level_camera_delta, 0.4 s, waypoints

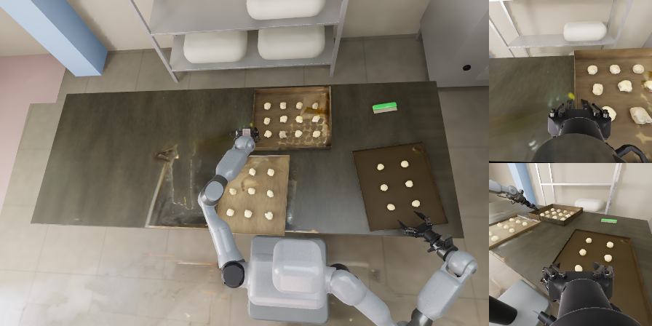R 555 1570 266, -38 59 72, 89 1 46, 89. L -186 1677 835, 6 70 72, 100 0 -8, 26. Camera 1725, -13 93 34, 99 14 0

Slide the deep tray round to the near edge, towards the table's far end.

L499503500501500501474
